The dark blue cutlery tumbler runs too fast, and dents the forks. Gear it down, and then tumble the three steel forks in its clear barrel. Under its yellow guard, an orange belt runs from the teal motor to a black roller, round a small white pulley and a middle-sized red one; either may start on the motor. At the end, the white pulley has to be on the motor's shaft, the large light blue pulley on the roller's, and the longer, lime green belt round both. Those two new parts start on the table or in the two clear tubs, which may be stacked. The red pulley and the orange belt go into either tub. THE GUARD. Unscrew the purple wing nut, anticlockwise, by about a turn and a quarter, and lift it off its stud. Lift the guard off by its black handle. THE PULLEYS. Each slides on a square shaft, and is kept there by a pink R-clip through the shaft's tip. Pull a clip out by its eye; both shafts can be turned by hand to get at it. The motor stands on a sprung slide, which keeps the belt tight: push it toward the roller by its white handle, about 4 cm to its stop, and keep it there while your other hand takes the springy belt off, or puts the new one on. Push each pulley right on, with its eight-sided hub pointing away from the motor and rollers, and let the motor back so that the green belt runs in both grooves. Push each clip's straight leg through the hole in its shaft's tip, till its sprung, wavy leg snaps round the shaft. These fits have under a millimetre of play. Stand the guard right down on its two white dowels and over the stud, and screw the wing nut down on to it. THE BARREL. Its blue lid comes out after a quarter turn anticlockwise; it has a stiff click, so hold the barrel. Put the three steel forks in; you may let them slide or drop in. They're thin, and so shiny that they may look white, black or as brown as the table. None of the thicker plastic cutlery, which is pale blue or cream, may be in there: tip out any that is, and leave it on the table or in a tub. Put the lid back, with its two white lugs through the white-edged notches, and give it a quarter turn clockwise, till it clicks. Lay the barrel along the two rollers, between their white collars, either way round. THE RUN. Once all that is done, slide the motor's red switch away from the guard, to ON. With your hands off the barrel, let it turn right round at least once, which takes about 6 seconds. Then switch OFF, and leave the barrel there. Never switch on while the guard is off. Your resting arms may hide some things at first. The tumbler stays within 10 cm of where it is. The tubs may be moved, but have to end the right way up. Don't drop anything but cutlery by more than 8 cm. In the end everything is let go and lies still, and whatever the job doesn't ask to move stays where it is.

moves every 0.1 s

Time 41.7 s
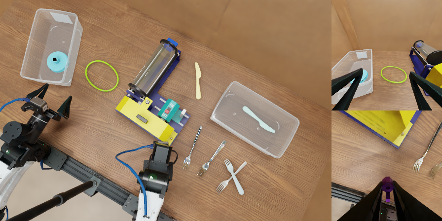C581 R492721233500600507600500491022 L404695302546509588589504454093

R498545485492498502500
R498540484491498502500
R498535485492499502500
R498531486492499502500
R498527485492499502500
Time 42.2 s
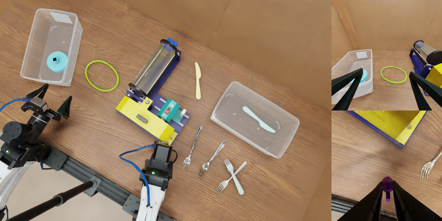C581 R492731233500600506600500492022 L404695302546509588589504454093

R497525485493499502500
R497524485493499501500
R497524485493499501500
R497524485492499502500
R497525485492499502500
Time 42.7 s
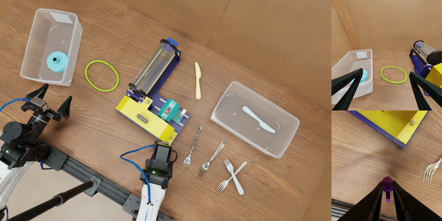C581 R492733233500600506600500492022 L404695302546509588589504454093

R496525484492498502500
R496523484492498502500
R496522484491498502500
R496522484491498502500
R496522484491498502500
R496521484491498502500
R496521484491498502500
R496521484491498502500
R496521484491498502500
R496514481491498502500
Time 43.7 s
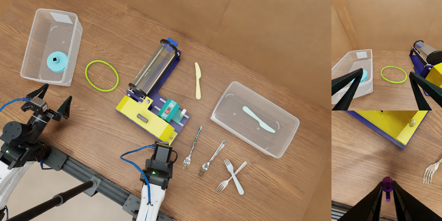C581 R492734233501600507600500491022 L404695302546509588589504454093

R497507479491498502500
R498505477491502502500
R501501480495506502500
R505502483497511501500
R506507482497515501500
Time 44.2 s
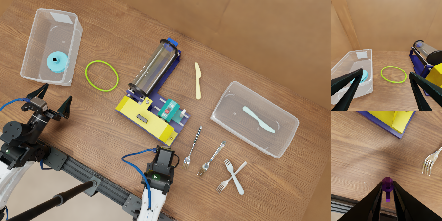C581 R493732228500600504599500485022 L404695302546509588589504454093

R503515483495513502500
R499519484494508502500
R497521486494505502500
R497522486494503502500
R496523485493502502500
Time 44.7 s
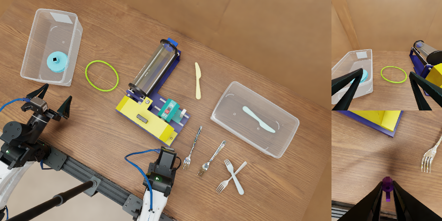C581 R495734228501600506597501477022 L404695302546509588589504454093

R496523485493502502500
R496521485493502502500
R496518484493501502500
R496515485493501502500
R496515485493501502500
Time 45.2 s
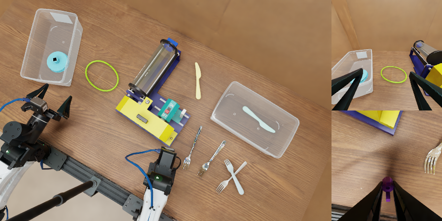C581 R495736228501600505597501476022 L404695302546509588589504454093

R496514485493501502500
R496514485493501502500
R497511488495501502500
R499506494
R500503497
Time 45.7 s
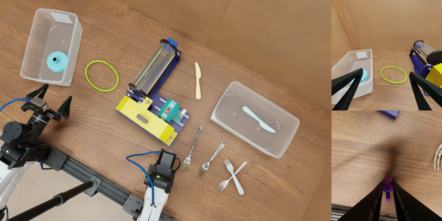C581 R494739224499600500597501476022 L404695302546509588589504454093

hold
hold
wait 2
R500500500500499500523 L512499496498506506460
R500500500500499500523 L524498492497512511460
R500500500500499500513 L533495490496517516468
